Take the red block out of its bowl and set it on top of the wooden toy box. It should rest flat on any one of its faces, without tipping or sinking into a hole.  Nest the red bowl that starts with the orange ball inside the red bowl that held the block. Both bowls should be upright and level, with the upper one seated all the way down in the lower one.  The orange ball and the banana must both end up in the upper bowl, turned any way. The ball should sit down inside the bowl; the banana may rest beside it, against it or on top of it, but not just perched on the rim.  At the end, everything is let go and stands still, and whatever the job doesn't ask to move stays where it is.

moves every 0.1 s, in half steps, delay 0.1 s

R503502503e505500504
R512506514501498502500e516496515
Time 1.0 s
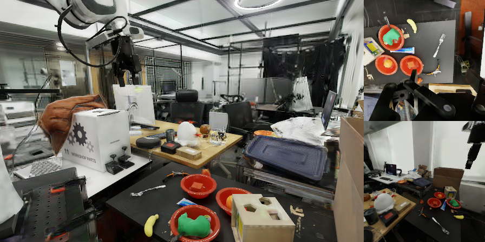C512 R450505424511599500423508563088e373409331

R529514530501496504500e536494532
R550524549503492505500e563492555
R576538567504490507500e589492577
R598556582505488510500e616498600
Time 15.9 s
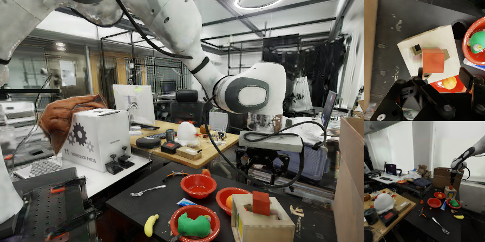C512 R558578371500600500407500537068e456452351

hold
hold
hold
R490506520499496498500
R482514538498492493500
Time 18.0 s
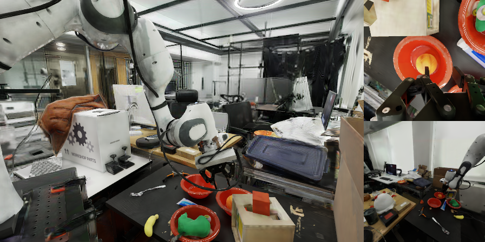C512 R539603406530595498405531507047e449460379

R469522518499494489500
R470520516500494492495
R474516511500496494495
R475512507502496494500
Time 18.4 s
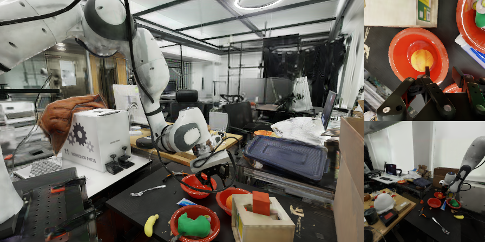C512 R536607410535594498406535503044e446463384

R477510506502498494500
R475510505502498494500
R475512507502498494500
R475510507
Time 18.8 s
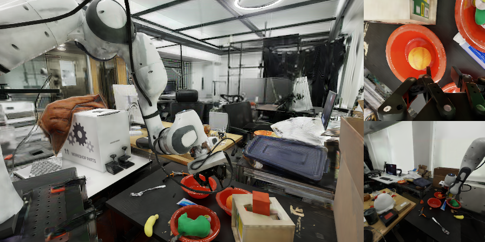C512 R535608411537593498407537501042e445464387

R478508504
R484504499
R487500496
R487498496
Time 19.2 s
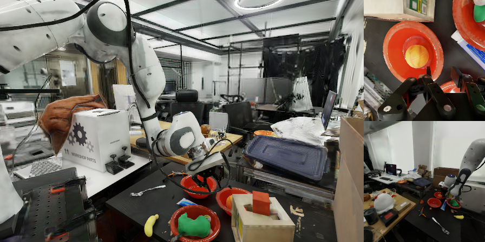C512 R534610413538592498408538500042e444466389

R487500496
R486500498
R489498497
R492496498
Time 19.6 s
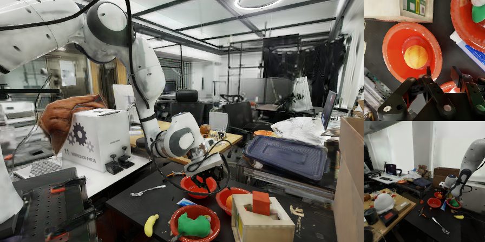C512 R533610412539592499408539501042e444466389

R496494499
R498494501
R499494502
R499494502
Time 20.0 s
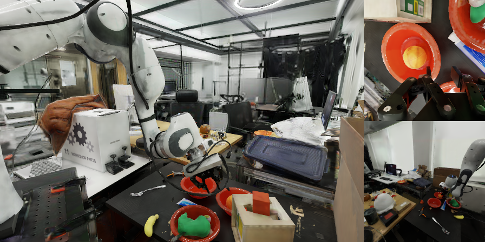C512 R532610412539592499408539501042e444465389

R500494500
hold
hold
hold
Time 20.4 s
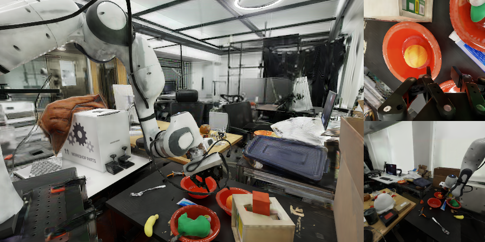C512 R532609412539592500408539501042e444465389

hold
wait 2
R516522503
R534538506
R535538509
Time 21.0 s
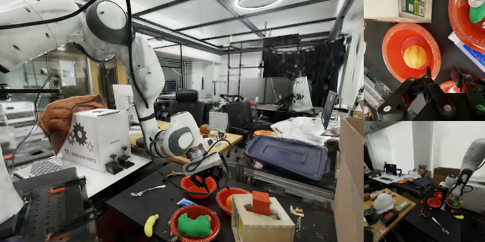C512 R532610412539592499408539501042e444465388

R541554510
R536564511
R534568512
R529558513
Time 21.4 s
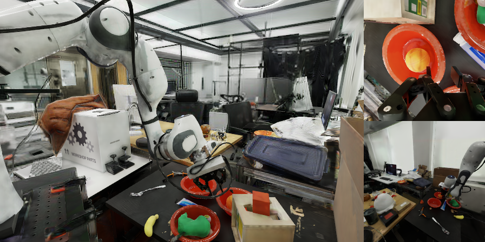C512 R535613411538592498408539502042e446469388

R528554513
R524548511
R521544513
R519542512
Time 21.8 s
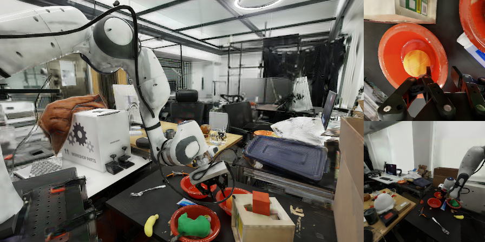C512 R537618411539592498408539501042e447474388

R512536510
R506530508
R501524504
R498522506
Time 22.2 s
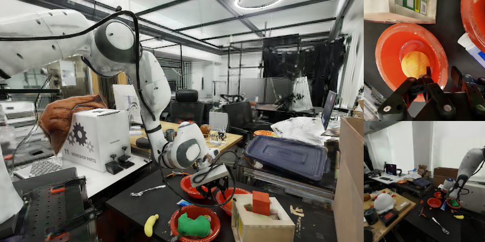C512 R538621411539592498408539501042e448477388

R500520506
R500518506
R500518506
R500518506
R500518506502498499460
R500518506502498499460
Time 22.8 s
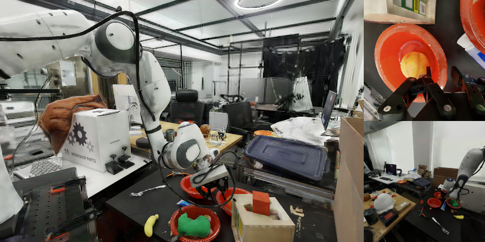C512 R538621411538592498408538501041e448477388

R502516507502498499461
R504512507502498499470
R508506509502498499480
R507506504502498499485
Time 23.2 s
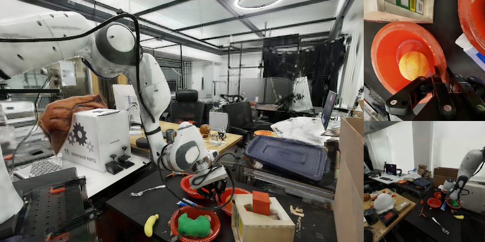C512 R537623411539592498408539501015e448478388

R503506503502500501485
R502506501500500500485
R498506499
R498506499
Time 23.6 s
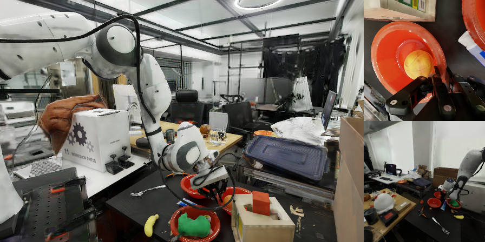C512 R538623412539592499408539501015e448478387

R496504499
R496504499
R497504497
R497504497
R497504497
R497504497
R497504497
R497504497
R497504497
R497504497
R486484498
R478464497
R477432506
R478400512
R465380525
R451372531
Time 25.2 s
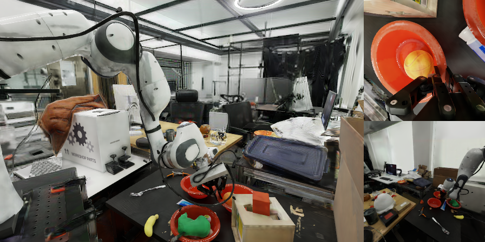C512 R538618415540592501408540501015e447476388

R427400532495502503490
R411428531494504505490
R403454531494506505490
R403468529494508505490
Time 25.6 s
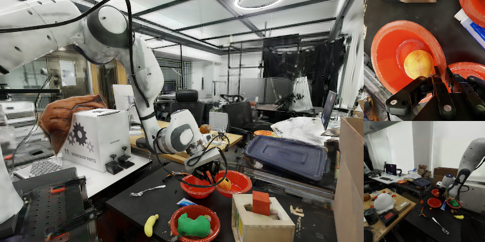C512 R531608424540592503408540498015e441466392

R410470529495510503490
R413468530496510501490
R415466531496510501490
R417464531496510501490
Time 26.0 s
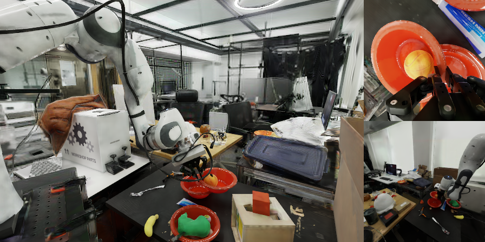C512 R519608432539592502408539497015e433464398

R417464531498510501490
R418464529498510501490
R432482530498510501490
R450498529496510501490
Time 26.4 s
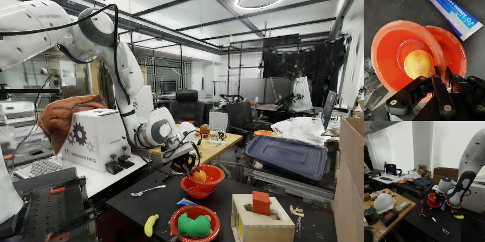C512 R507609441539592503408539497015e424463404

R470498516496512499490
R493510504496510499490
R507520498497510497490
R514514494497510497490
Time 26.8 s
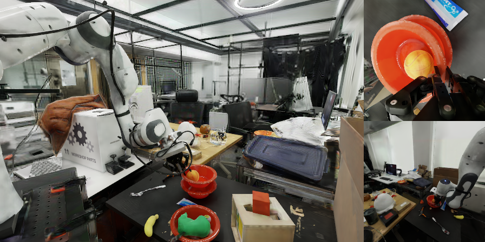C512 R500611446538593502407538497015e420465407

R514516494499510498490
R514514496499508498490
R512506495499508498490
R511506497501508498490
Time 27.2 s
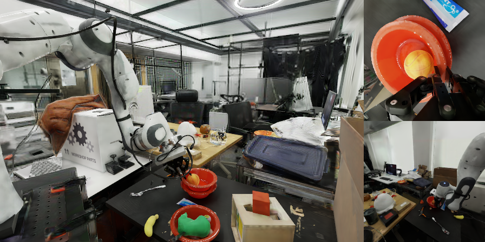C512 R501616445538593500407538497015e420469408

R511504497501508498490
R509502498501508498490
R507496498501508498490
R506490495501508498490
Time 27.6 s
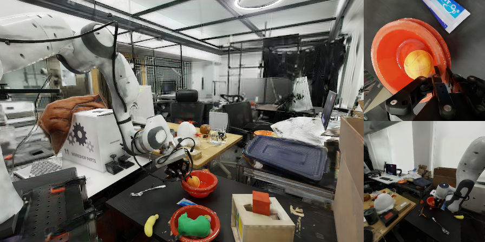C512 R501618445538592500408538497015e421471409

R502492492501508498490
R500490492501508498490
R499490489501508498490
R497490489501508498490
R494490486501508498490
R491490483501508498490
R491490483501508498490
R491490483501508498490
R493490483501508498490
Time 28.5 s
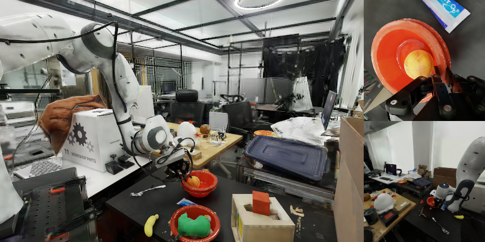C512 R501618445538592500408538498015e421471409

R493490483501508498490
R492490485501508498490
R492490485501508498490
R494490486499506498490
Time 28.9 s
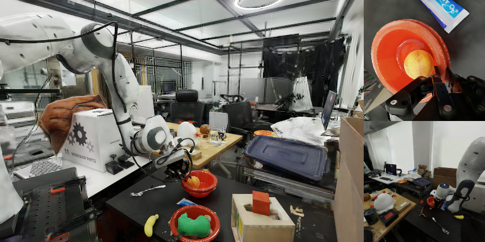C512 R501619445538592500408538499015e420471409

R495488488
R500488494
R502488499
R505488504
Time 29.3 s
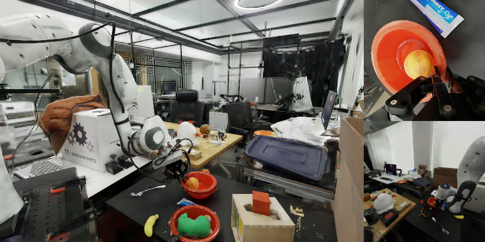C512 R500619443539592499408539501015e419471410

R503490505
R501492504
R499494504
hold
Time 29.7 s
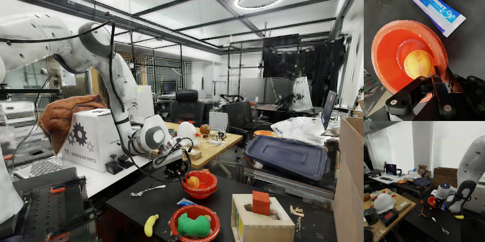C512 R500617443540592499408540501015e418471410

hold
hold
hold
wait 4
R498502501499498502521
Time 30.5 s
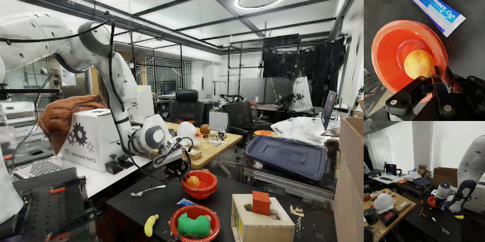C512 R500617443540592499408540501015e418470409

R499502502499498502521
R500502500499498502521
R502500501499500502513
hold
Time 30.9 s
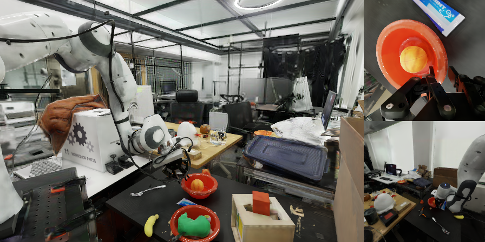C512 R500617443539592499408539501034e418470409

hold
hold
hold
hold
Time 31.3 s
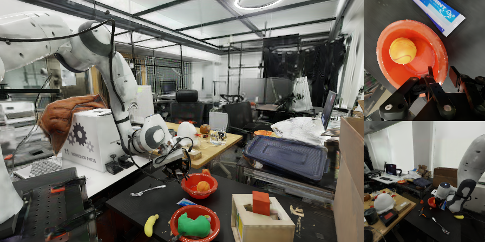C512 R500617443539592499408539501036e419470409

hold
hold
hold
R484480491
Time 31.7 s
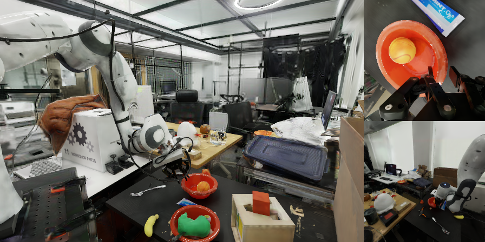C512 R500617443538592499408538501036e419469409

R464458481
R450456460501500504500
R441458440502502509500
R444470424503504511506
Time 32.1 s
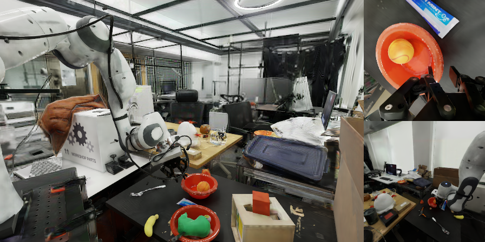C512 R497614441537593498407537501036e418466408

R447482419504504514506
R452490418504504516507
R454494419505504516500
R455496420505506516505
